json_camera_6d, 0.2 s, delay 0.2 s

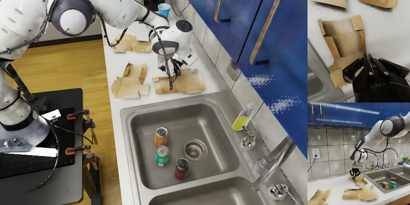R 120 -160 1121, 0 42 91, -2 -91 42, 12. Camera 789, 0 -64 -77
{"arm": {"position": [0.120, -0.160, 1.121], "rotation": [-1.000, 0.014, -0.007, -0.015, -0.906, 0.422], "gripper": 0.012}}

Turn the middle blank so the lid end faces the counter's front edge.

{"arm": {"position": [0.120, -0.166, 1.109], "rotation": [-1.000, 0.013, -0.008, -0.015, -0.906, 0.423], "gripper": 0.017}}
